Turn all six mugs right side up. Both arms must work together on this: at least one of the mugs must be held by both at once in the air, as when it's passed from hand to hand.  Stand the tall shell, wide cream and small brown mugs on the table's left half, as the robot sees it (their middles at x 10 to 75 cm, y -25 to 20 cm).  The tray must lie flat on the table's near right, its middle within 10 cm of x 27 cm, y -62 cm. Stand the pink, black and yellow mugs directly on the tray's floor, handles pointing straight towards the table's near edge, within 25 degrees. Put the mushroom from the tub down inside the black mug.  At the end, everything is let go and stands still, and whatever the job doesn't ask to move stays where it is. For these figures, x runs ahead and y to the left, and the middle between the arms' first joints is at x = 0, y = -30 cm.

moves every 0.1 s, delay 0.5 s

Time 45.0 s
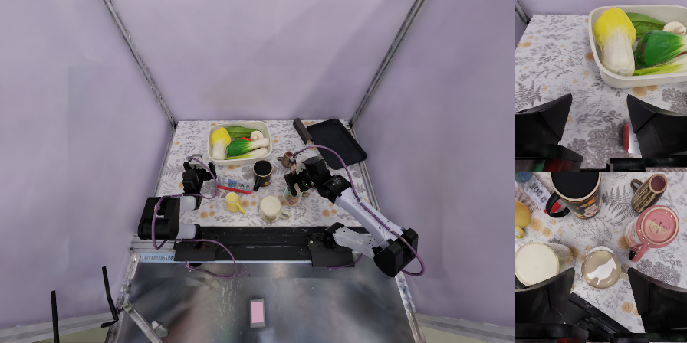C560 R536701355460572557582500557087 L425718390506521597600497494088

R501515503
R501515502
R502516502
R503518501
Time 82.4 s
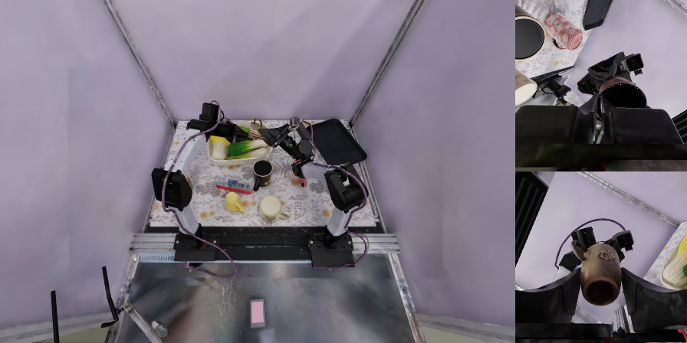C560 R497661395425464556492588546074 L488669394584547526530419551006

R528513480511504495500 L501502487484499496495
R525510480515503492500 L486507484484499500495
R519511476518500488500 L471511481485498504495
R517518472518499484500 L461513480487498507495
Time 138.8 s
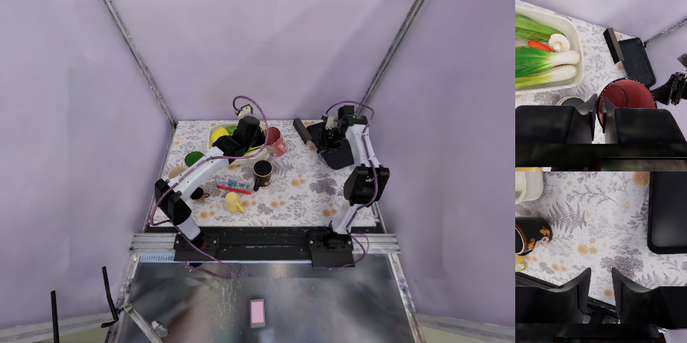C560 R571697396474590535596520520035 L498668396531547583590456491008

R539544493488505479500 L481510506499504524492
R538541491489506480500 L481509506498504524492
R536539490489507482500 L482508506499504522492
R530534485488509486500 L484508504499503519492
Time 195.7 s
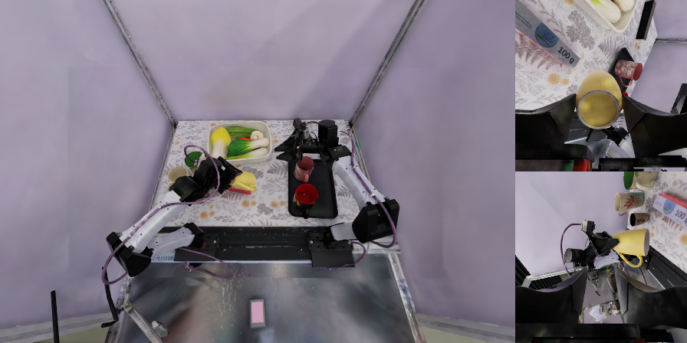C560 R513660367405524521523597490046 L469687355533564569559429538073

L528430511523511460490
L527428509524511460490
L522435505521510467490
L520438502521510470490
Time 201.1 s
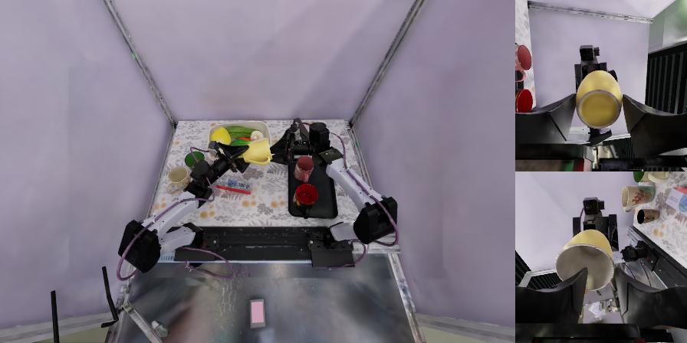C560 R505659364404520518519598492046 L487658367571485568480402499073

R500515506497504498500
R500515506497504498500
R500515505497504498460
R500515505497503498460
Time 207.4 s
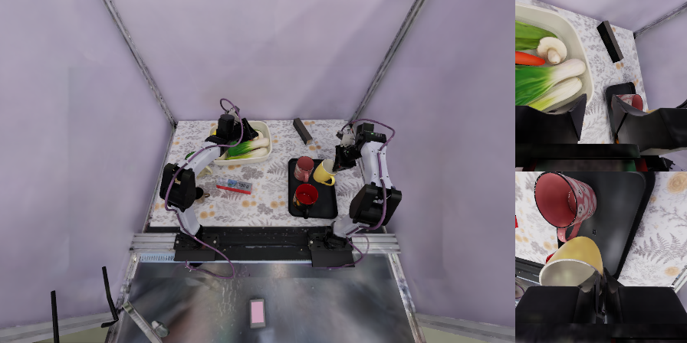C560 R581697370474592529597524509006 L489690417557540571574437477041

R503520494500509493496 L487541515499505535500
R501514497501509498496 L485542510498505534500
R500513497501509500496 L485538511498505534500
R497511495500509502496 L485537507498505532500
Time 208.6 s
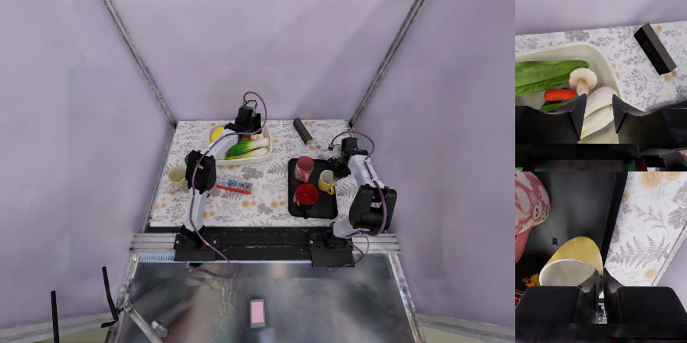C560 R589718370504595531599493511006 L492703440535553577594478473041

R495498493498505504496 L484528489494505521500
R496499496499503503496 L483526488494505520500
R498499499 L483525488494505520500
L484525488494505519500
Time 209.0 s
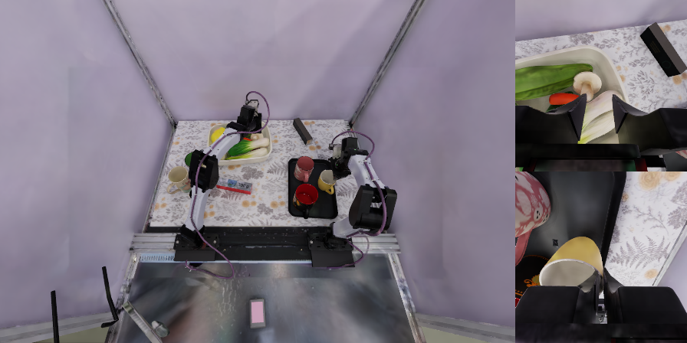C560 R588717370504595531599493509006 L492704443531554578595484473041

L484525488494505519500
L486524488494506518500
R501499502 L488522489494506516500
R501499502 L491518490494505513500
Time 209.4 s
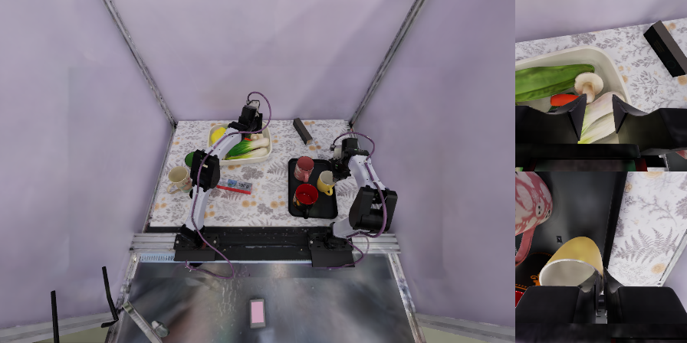C560 R587717368503596529600496504006 L493705443530555578595486473041

R501499502 L493512493496504509500
R501499501 L495504496498503506500
R501499502 L498498498500502503500
L500495500
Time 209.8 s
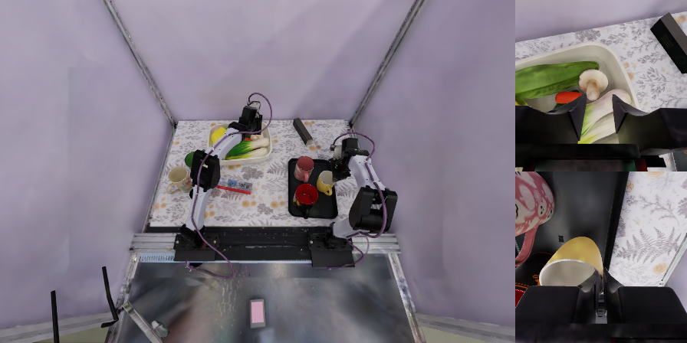C560 R587717367502596529600497503006 L491707442526558577596493473041

L501494501
L502494502
L501496501
L501497501
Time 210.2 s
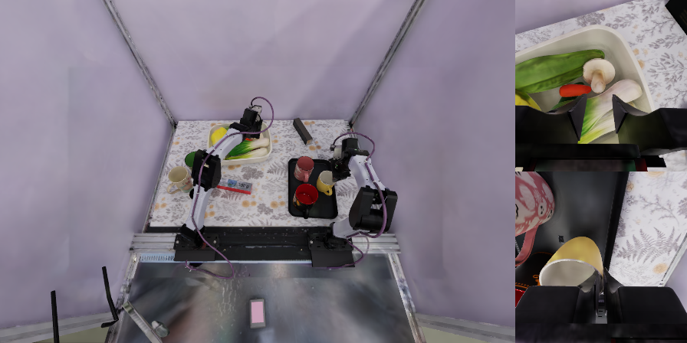C560 R587717367502596529600497503006 L488712440523564573595501469041

L501498501
L501498501
L501498500
L501498500
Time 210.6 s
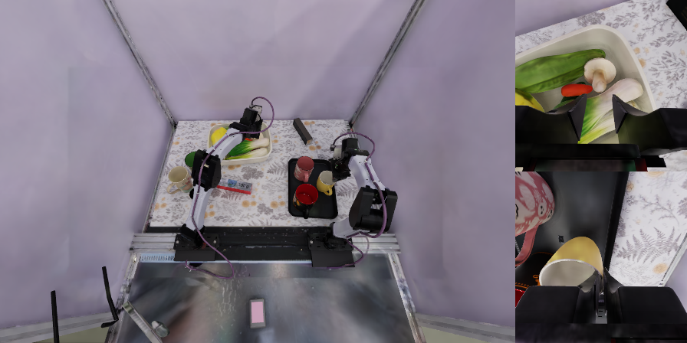C560 R587717367502596529600497503006 L488712440523564573595502469041

L501498500
L501498501
L501498501
L501498500
R500509501 L502512506498498499500
R500517502500498500496 L503526512495496500500
R500520502 L503530513494496500500
R500525499 L501542510492496502500
R498527495497498500496 L496548503491497504500
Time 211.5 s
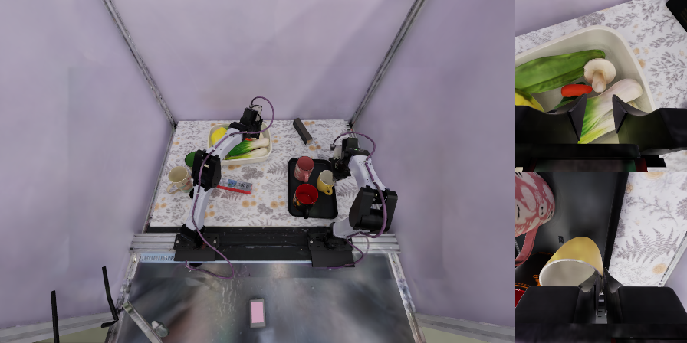C560 R587717368502596530600497504006 L488712440523564573595502469041

R498525493496499500496 L495540503493498503500
R498520492496499500496 L495532504495498503500
R499517492496499500496 L495521503497499502500
R499516492495499500496 L496514502
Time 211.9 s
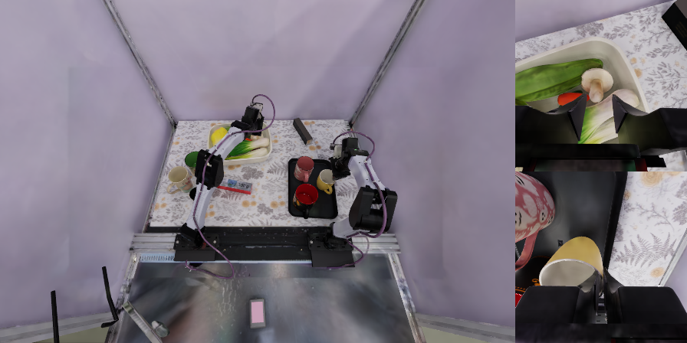C560 R587717370502595532600496505006 L491713445523563574596499471041

R499515491495499500532 L495511500
R498515491495499501532 L495510500
R498514491495499501527 L496510500
R498514490495500500500 L495510500
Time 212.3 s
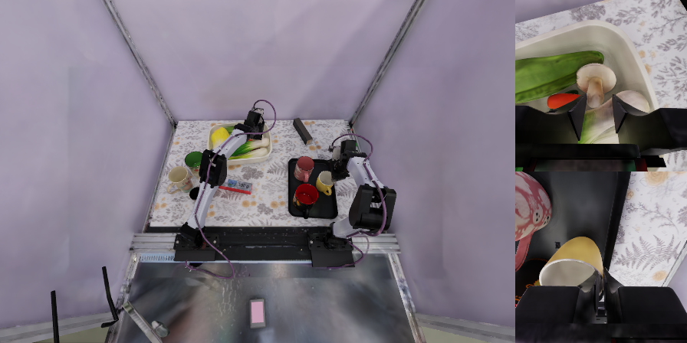C560 R587721370502595532600496505006 L491723445521567571596499472041

R499514490495500500500 L496510500
R499514490495500500500 L497510499
R499512491495500500500 L498509499
R500507494 L498507499
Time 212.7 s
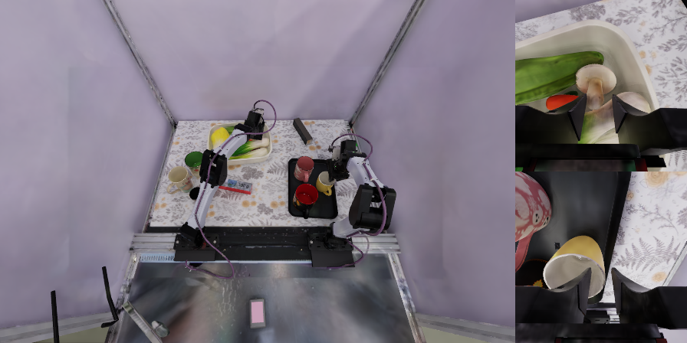C560 R587721370502595532600496506036 L491724446521567571596499472041

R500502498 L498504499
R500485499 L498503499
R501470499 L499502499
R501470499 L498502499
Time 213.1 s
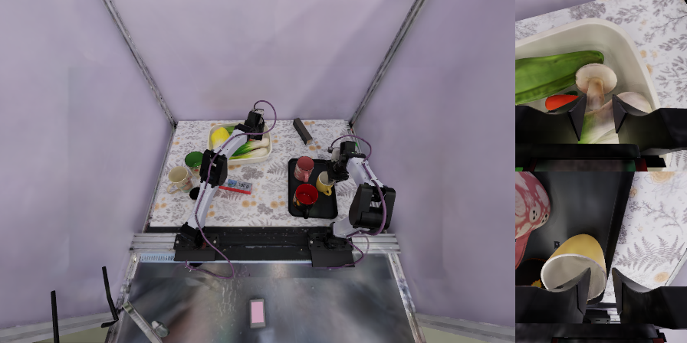C560 R587723369501595530600497506036 L491725446521568571596499472041

R502458502502500499500 L499502499
R503453499503501499500 L498502499
R503446497503501499500 L499502499
R507442498507503498500 L499502499
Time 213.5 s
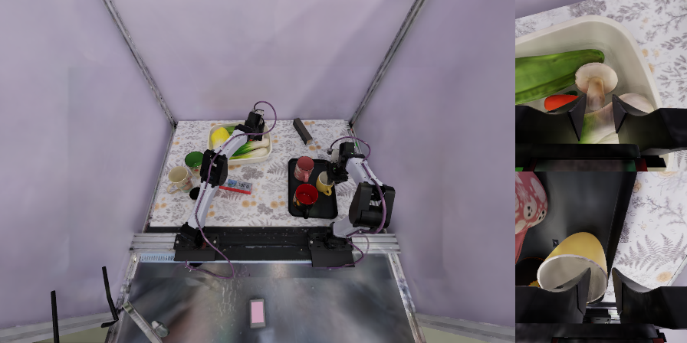C560 R587724368501596528600497506036 L491725446521568570596500472041

R510448495508504498500 L499502499
R511456493508505498500 L499502499
R512462494508505498500 L499502499
R510467496507504498500 L499502500
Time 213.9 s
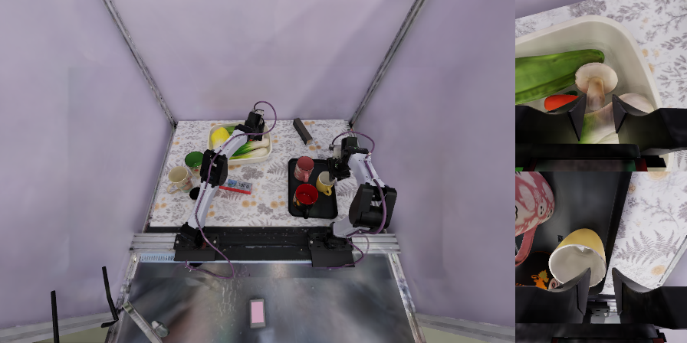C560 R587715369501596528600497507036 L491725446521568570596500472041

R509471498507503498500
R508473499507503498500
R508475499507503498500
R507475500507503498500
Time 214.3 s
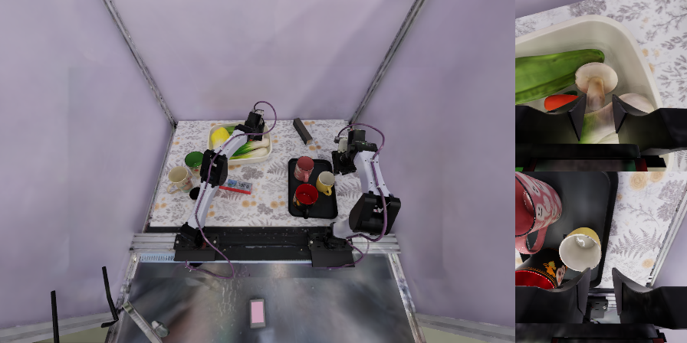C560 R589703369503594535600495504036 L491726446520568570596500472041

R507475500507503498500
R507475501507503498500
R507475500507503499500
R506478500506502499500
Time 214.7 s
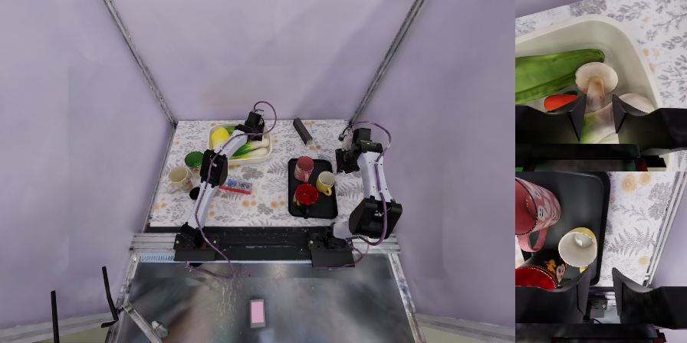C560 R590698369504592538600495502036 L491726446520568570596500472041

R505481499505502499500
R503483499505501499500
R502484500504501499500
R502484500504501499500
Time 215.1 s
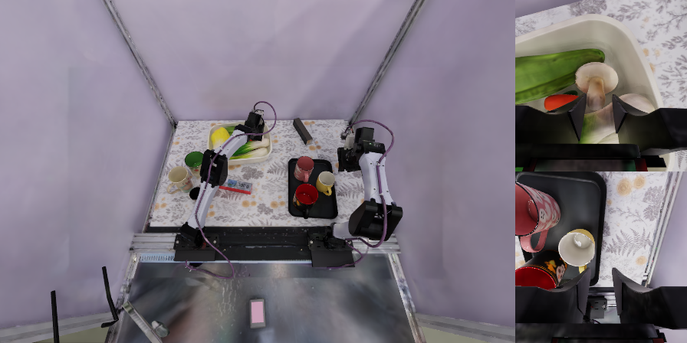C560 R591696369505591541600494500036 L491726446520568570596500472041

R502484500504501499500
R502486500504501499500
R502491499503501499500
R501497499
hold
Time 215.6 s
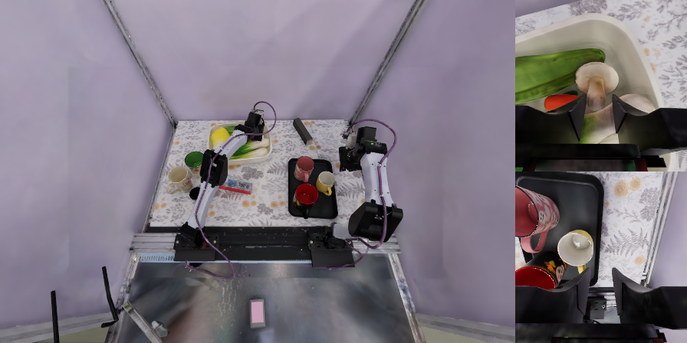C560 R592694369506590543600494499036 L491726446520568570596500473041

R501502500
R501502500
R500502501
R500502501
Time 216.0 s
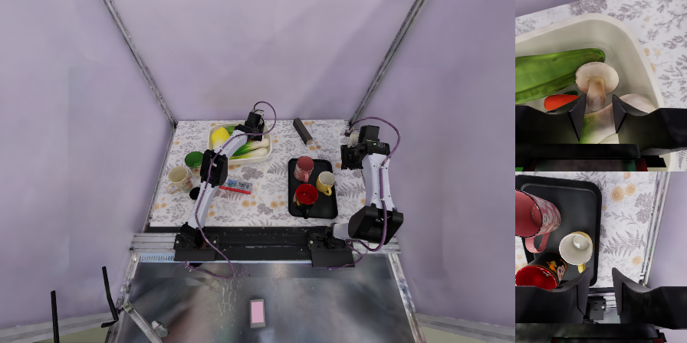C560 R593690369507588546600493498036 L491726446520568570596500473041

R500502501
R500502501
R500502501
R500502501
R500502501
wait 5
L500499500500500500472
L500499500500500500472
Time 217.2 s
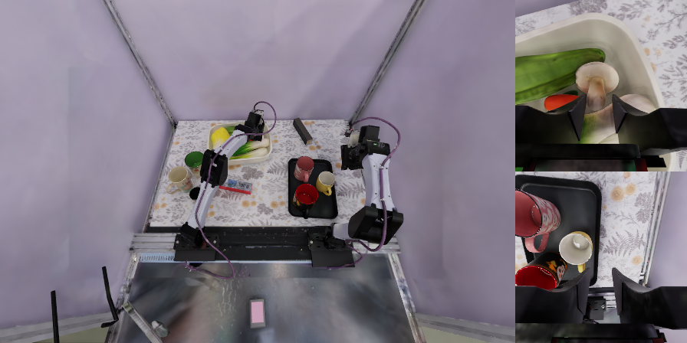C560 R593690369507588546600493498036 L491726446520568570596500472041

L500499500500500500480
L501498501501500499490
L501498501501500499490
L501498501501500499490
L501498501
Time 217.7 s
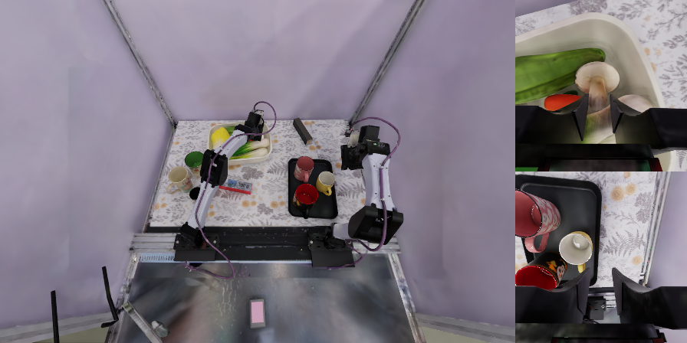C560 R593690369507589546600493498036 L491726446520568570596500472034

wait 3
L500487502503500499490
L501476502505500498490
L502455500508500497490
L503433497511500496490
L507414488514501496490
L508418489513501496490
L510413483514501496490
L518432474511506498490
L523453463506509500490
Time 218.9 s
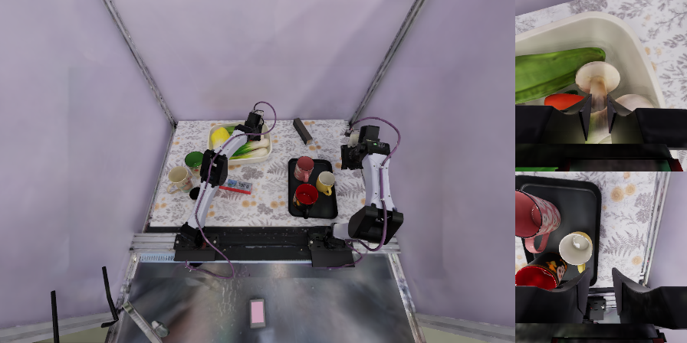C560 R593690369507588546600493498036 L491726445520569570596500472024

L528463457504512501490
L522468470504510500490
L522469470504511499490
L522470467503512499490
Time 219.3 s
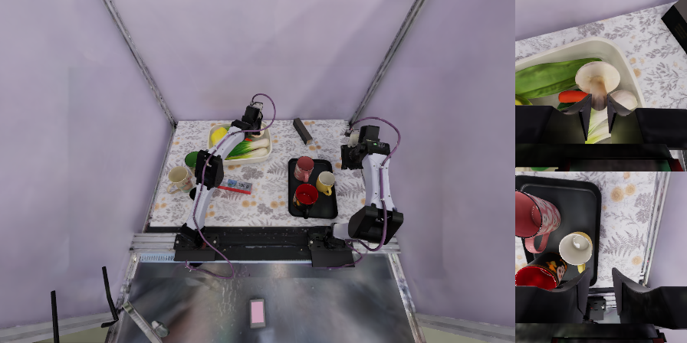C560 R593690369507588546600493498036 L491708443523561576596499472024

L525472459502514500490
L520470469503512499490
L525469465503513499490
L526472461502514499490
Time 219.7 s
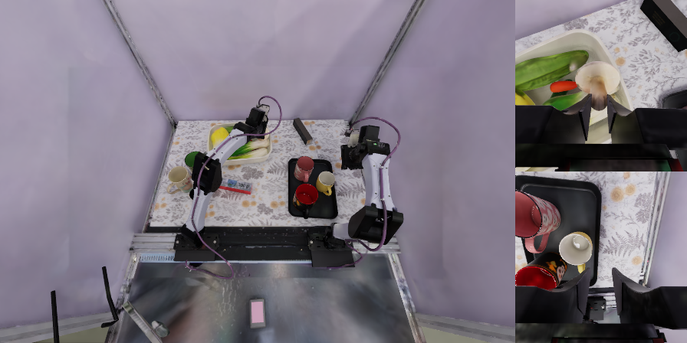C560 R593690369507588546600493498036 L498704432528562573593502463024

L526475455501515501490
L520477463501513500490
L522475462501514500490
L521476460500514500490
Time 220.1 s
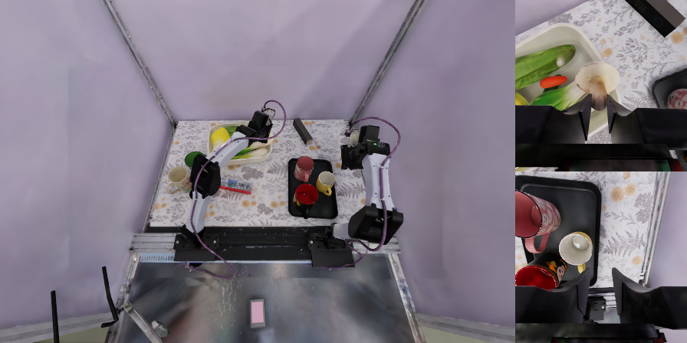C560 R593690369507588546600493498036 L503702424534564569589502454024

L523477455499515501490
L516478463500512500490
L520478459500513500490
L520478457500514500490
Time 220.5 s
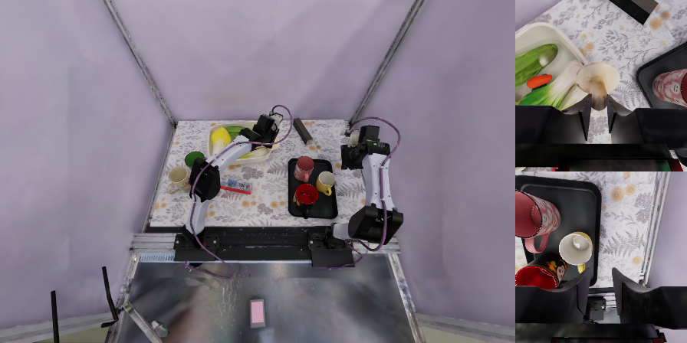C560 R593690369507588546600493498036 L511700414541565564582503444024

L522478453499515501490
L517479461500513500490
L518479460499513500490
L519476460500514500490
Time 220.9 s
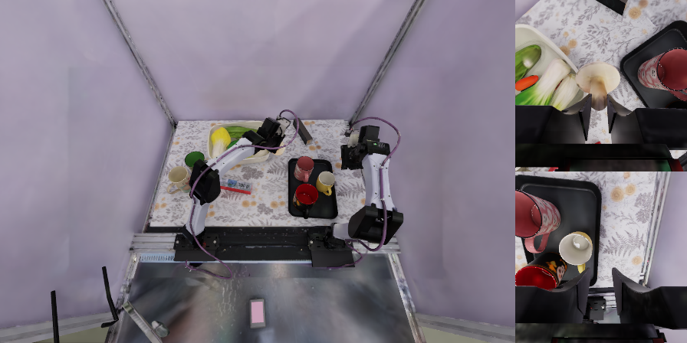C560 R593690369507588546600493498036 L517699405547567558576503435024

L522475454499515500490
L517472464501512498490
L521468461501514497490
L521468461501514497490
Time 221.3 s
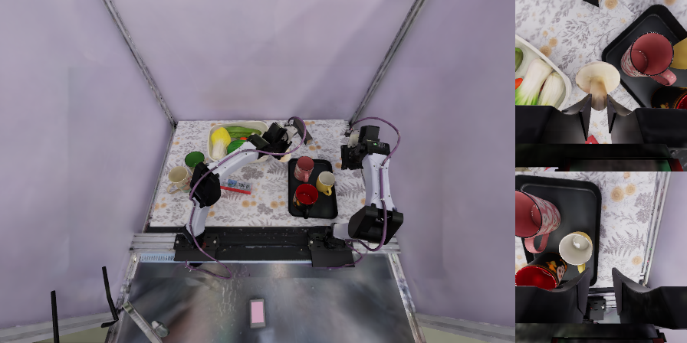C560 R593690369507588546600493498036 L523699394552570550567503426024

L524466456500516498490
L519468466501512497490
L521473461500513498490
L520483460498513500490
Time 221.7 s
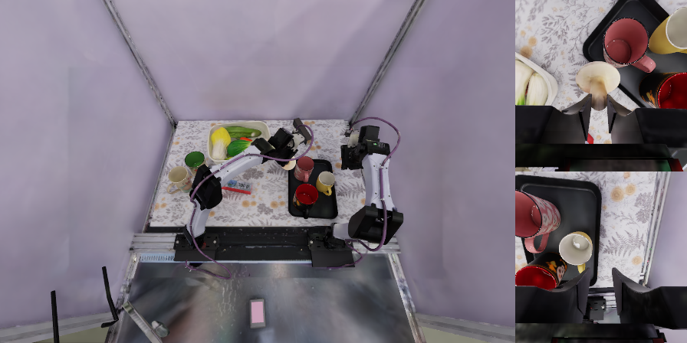C560 R593690369507588546600493498036 L528700386554573542559503420024

L522484455498515501490
L519486465498512500490
L519497463497510502490
L516505465497507504490
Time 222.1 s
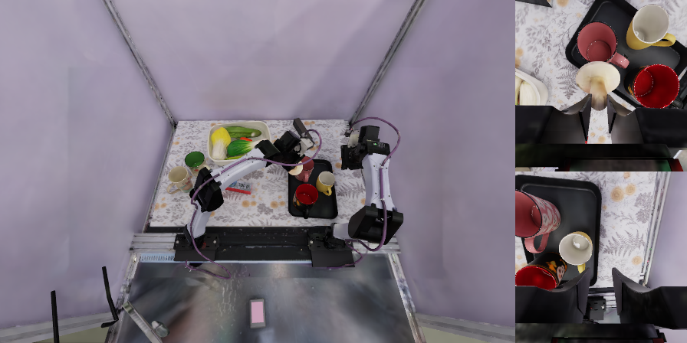C560 R593690369507588546600493498036 L535695375559573535548502413024

L517506465497505505490
L515504468497503504490
L513500474498502502490
L508499480499500502490
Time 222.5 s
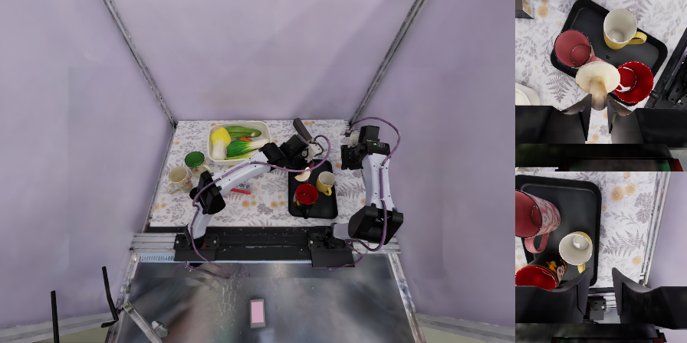C560 R593690369507588546600493498036 L541690364563573527539502408024

L506498485
L507497487
L506498489499498501490
L507498488
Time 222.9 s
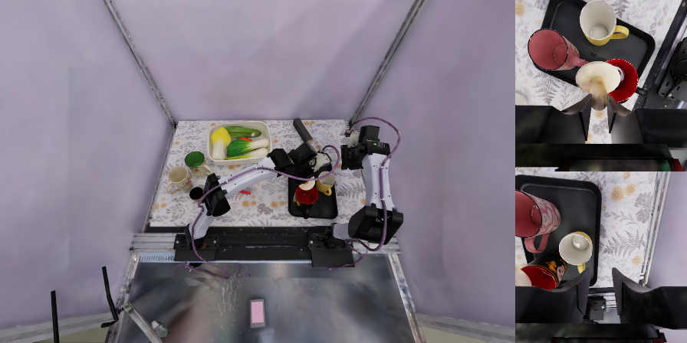C560 R593690369507588546600493498036 L546694355561577521532501405024

L507498487
L505498487499499501490
L504497489
L503497492
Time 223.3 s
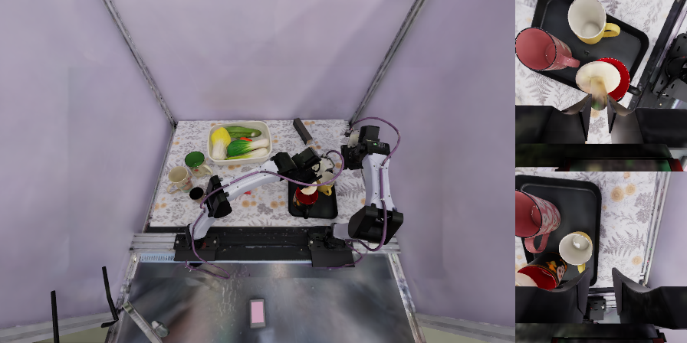C560 R593690369507588546600493498036 L548695351559578520532500405024

L502496495
L502496496
L502495496
L502495496
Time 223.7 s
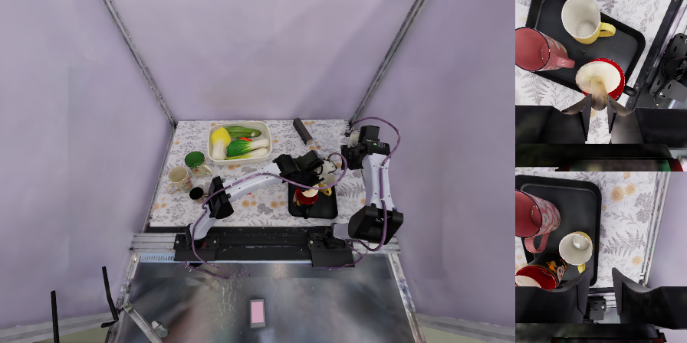C560 R593690369507588546600493498036 L549695349559579519532500405024

L502495496
L501497497
hold
hold
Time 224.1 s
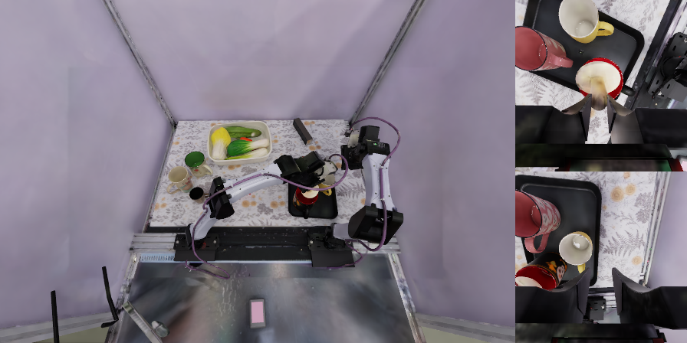C560 R593690369507588546600493498036 L549696348558579519532500405024

hold
hold
hold
hold
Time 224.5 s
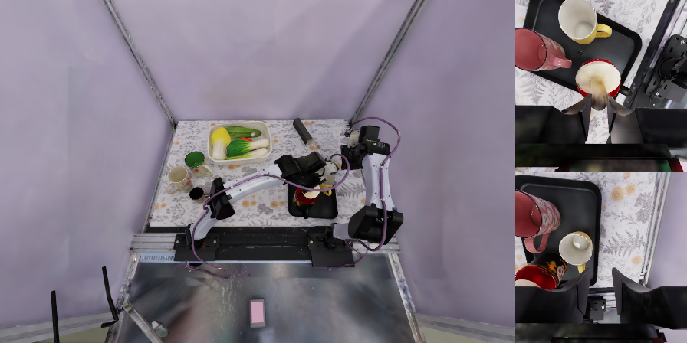C560 R593690369507588546600493498036 L550694347558579520532500405024

L500514500499500503490
L500528500498501505490
L501542500497501508490
L501552500496501510490
L502556501496502511490
L502555501497502511490
L501547501497502509490
L501537501498502507490
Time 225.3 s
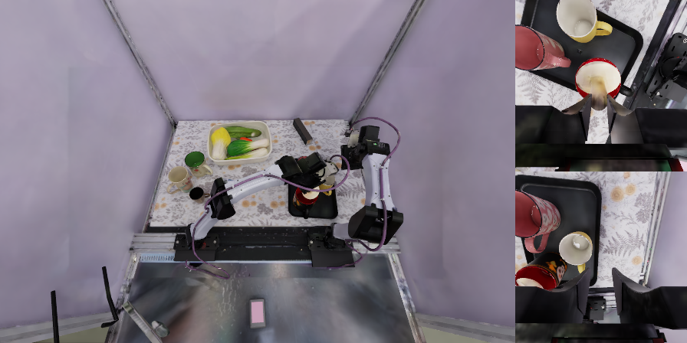C560 R593691369507588546600493498036 L550697347557580519532500405024

L502524501499503505490
L502517501500503503490
L502508501501503502490
L499504500
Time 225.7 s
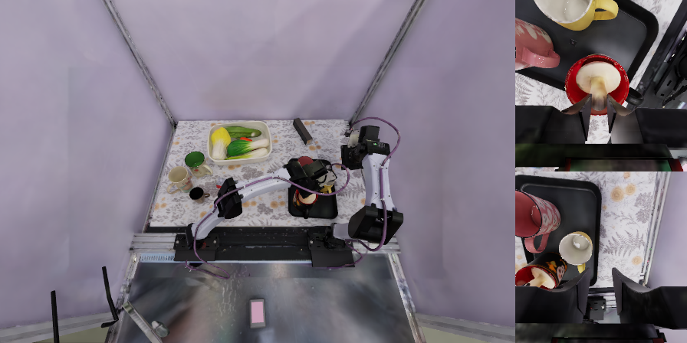C560 R593691369507588546600493498036 L550713347547587515533499405024

L499502500
L498502499
L499502499500502501514
L498502499500502501514
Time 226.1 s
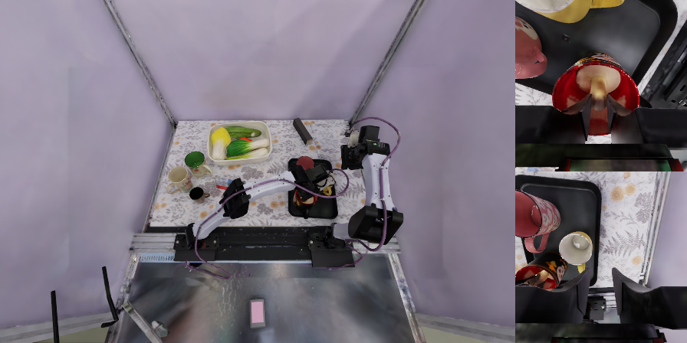C560 R593691369507588546600493498036 L551722348542590513532499405024

L499502499500502501511
L499502499
L499501499
L498501499
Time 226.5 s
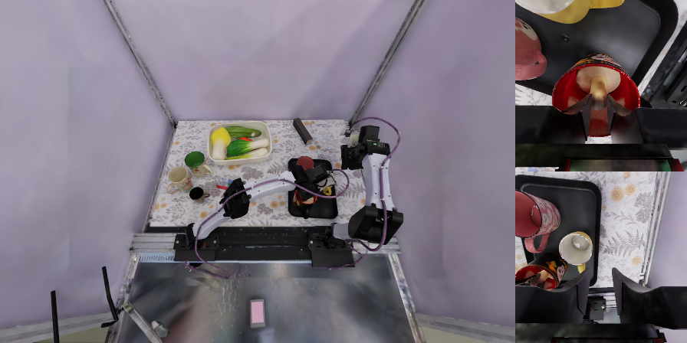C560 R593691369507588546600493498036 L551723348542590513532499405024

hold
hold
hold
L498476499501499495500
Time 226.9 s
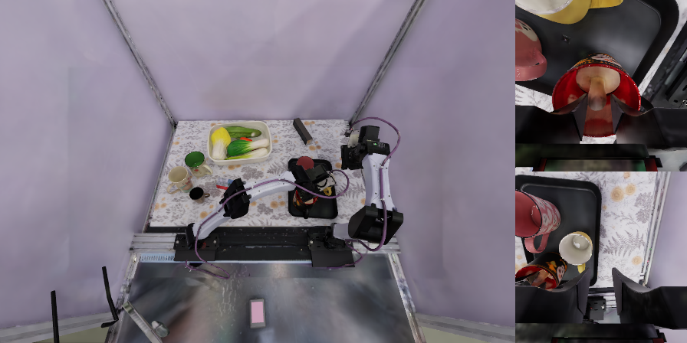C560 R593691369507588546600493498036 L551723348542590513531500405036

L496452498503498490500
L492430499504498487500
L488409499505497483500
L493421500505497484500
L483441510503494488500
L475466519501491493500
L468480528500489496500
